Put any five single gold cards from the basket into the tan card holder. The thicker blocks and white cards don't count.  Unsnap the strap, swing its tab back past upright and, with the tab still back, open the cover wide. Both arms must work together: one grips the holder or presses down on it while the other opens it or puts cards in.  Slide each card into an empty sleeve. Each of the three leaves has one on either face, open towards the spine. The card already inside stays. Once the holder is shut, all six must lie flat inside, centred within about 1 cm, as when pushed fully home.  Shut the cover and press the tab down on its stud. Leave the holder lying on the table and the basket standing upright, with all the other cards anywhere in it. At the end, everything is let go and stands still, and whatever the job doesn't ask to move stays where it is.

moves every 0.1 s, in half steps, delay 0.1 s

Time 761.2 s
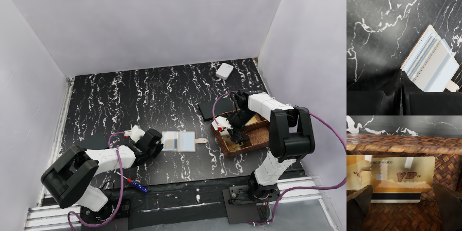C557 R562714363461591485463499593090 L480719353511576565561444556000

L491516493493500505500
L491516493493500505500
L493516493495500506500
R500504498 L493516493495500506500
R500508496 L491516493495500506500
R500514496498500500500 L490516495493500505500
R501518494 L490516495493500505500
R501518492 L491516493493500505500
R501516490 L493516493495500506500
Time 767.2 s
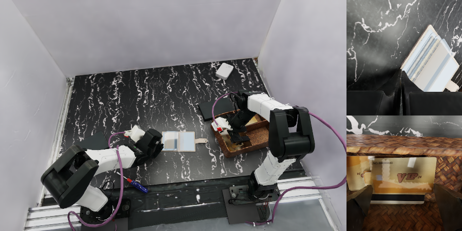C557 R562714362463591484464502593090 L480719353511576564561444556000

L490516495493500505500
R498502500 L491516493493500505500
R498506500 L493516493495500506500
R498508500 L493516493495500506500
R498510498 L491516493495500506500
R498508498 L490516495493500505500
R498506498 L491516493493500505500
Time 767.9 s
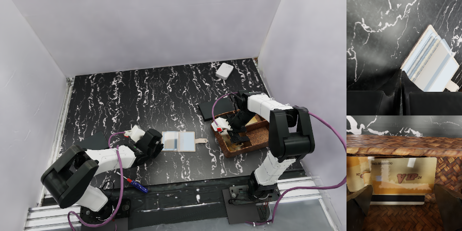C557 R562715362463591484464501593090 L480719353511576564561444556000

R498506498 L491516493493500505500
R498506498 L493516493495500506500
R498506498 L491516493495500506500
R498506496 L491516493495500506500
R498504496 L490516495493500505500
R500504496 L491516493493500505500
R500504496 L491516493493500505500
R498504496 L493516493495500506500
R500504496 L491516493495500506500
R500504498 L491516493495500506500
R498504498 L491516493493500505500
R498504498 L491516493493500505500
R500506498 L491516493493500505500
R500506498500500502490 L493516493495500506500
R500506498500500502490 L493516493495500506500
R498506498500500502493 L491516493495500506500
R498504500 L490516495493500505500
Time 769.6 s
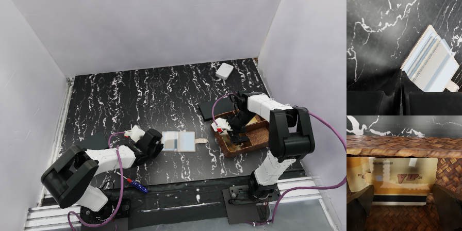C557 R562715361463591484464502593085 L480719353511576564561444556000

R500504500 L490516495493500505500
R500504500 L491516493493500505500
R500504502500500502506 L493516493495500506500
R498504500 L493516493495500506500
R498504500 L491516493495500506500
R498504500 L491516493493500505500
R498504500 L491516493493500505500
R498504500 L491516493493500505500
R498504500 L491516493495500506500
R500504502 L491516493495500506500
R500504500 L491516493495500506500
R498504500 L491516493493500505500
R498504500 L491516493493500505500
R500504500 L491516493493500505500
R500504500 L491516493495500506500
R500494502 L491516493495500506500
R500482502 L491516493495500506500
R500468502 L491516493493500505500
R499456506 L491516493493500505500
R501436506 L491516493493500505500
R501414512 L491516493495500506500
R500388516508500503500 L491516493495500506500
R502370514508500503500 L491516493495500506500
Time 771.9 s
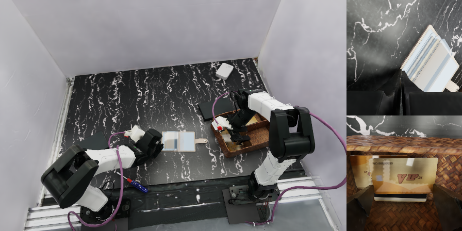C557 R562710361463591481464504593085 L480719353511576564561444556000

R503360508508500503500 L491516493493500505500
R506360501 L491516493493500505500
R478390500500504496500 L491516493493500505500
R449418504497510490500 L493516493495500506500
R435442509496516485500 L493516493495500506500
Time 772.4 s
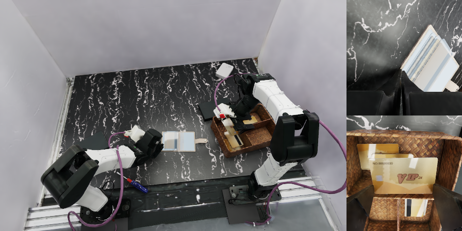C557 R559691365463592485464501593085 L480719353511576564561444556000

R424466510496520483500 L491516493495500506500
R432484515498528480500 L491516493493500505500
R438490517502530480500 L491516493493500505500
R433494523510530483500 L491516493493500505500
R428498528516530486500 L491516493495500506500
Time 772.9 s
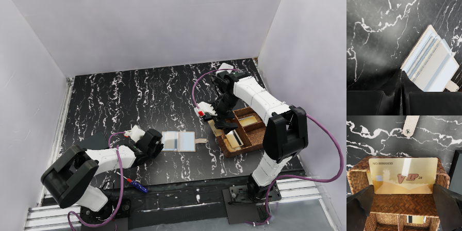C557 R542691362471593479471512595085 L480719353511576564561444556000

R430500529517528488500 L491516493495500506500
R427508526517528492500 L491516493495500506500
R425514524517528494500 L491516493493500505500
R427514524519528496500 L491516493493500505500
R426522518518526498500 L491516493493500505500
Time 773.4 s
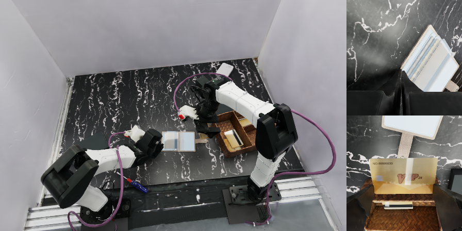C557 R529696361475595484480512597085 L480719353511576564561444556000

R430528512516526498500 L493516493495500506500
R436530511516524500500 L491516493495500506500
R454518517514522500500 L491516493495500506500
R460512520516520502500 L491516493493500505500
R463506522516518502500 L491516493493500505500
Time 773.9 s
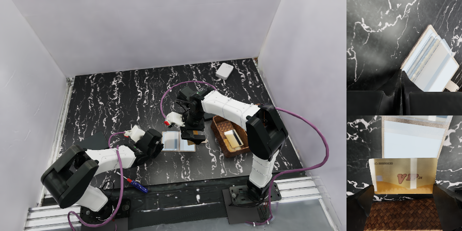C557 R518703357476596488489510599085 L480719353511576564561444556000

R466508518514514502500 L491516493493500505500
R468508517514512502500 L491516493495500506500
R474506519514510502500 L491516493495500506500
R477502522514510502500 L491516493495500506500
R477498524514510504500 L491516493493500505500
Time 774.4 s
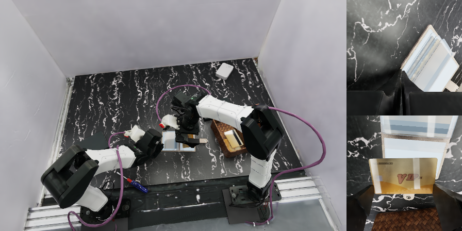C557 R513707356476597490494509599085 L480719353511576564561444556000

R477498522514508504500 L491516493493500505500
R480498520512508503500 L491516493493500505500
R480498520512508501500 L493516493495500506500
R483494524512506501500 L491516493495500506500
R489492525512506501500 L491516493495500506500
